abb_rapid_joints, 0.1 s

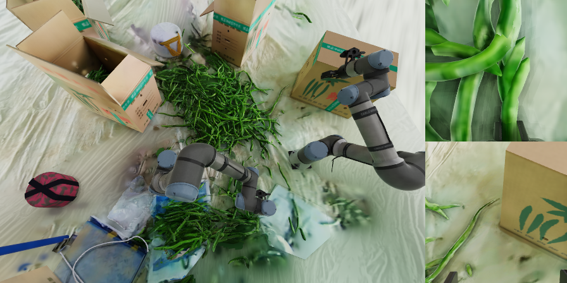R joints -72 -54 -112 -76 81 16, 382 -516 429, 49 -1 -87, -1 -100 1, 88. L joints -198 -117 -105 -49 90 -100, -304 -61 17, 1 1 -100, -14 -99 -1, 16. Camera -295 231 1208, 37 -5 -93, -6 -100 3
T_ROB_R: MoveAbsJ [-72.0,-54.3,-111.8,-76.2,80.8,16.2], vmax, fine, tool0;
T_ROB_R: g_MoveTo 87.6;
T_ROB_L: MoveAbsJ [-197.8,-117.4,-104.6,-48.5,90.0,-99.8], vmax, fine, tool0;
T_ROB_L: g_MoveTo 16.4;

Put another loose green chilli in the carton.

T_ROB_L: MoveAbsJ [-197.9,-117.6,-102.4,-50.4,90.0,-99.9], vmax, fine, tool0;
T_ROB_L: g_MoveTo 15.6;
